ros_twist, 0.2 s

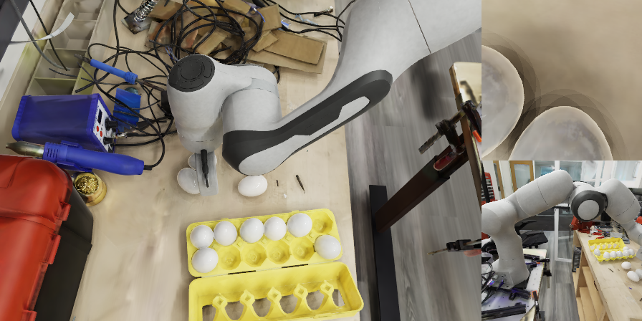R 756 26 26, 0 0 -100, 19 -98 0, 44. Camera 666 364 711, 2 -45 -89, -100 -6 1

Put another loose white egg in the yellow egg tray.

twist: {linear: {x: -0.001, y: 0.000, z: 0.035}, angular: {x: 0.00, y: 0.00, z: 0.00}}
gripper: {position: 0.040}
